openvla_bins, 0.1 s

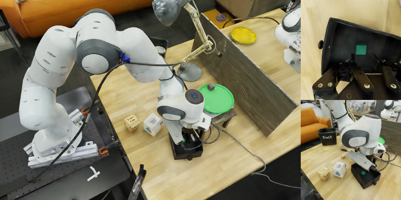R 169 179 1143, 2 56 83, -39 -76 53, 42. Camera 1103, 0 -57 -82

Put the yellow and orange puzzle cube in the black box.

122 108 130 129 131 129 168
